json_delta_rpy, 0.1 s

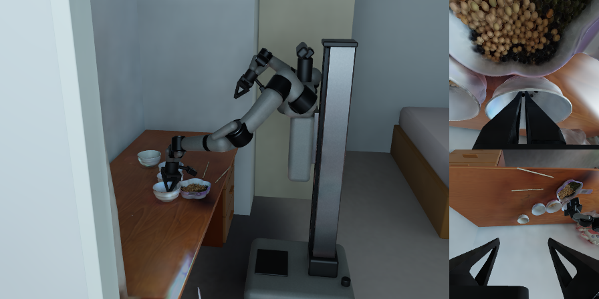R 279 -246 374, 57 6 -82, -1 100 7, 89. L 528 127 36, 13 8 -99, -46 89 1, 5. Camera 76 1790 845, 12 -93 -34, -99 -13 0

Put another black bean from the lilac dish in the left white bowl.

{"left": {"rotation": {"roll": 0.0, "pitch": 0.2, "yaw": 0.0}, "grip": 0.23}}
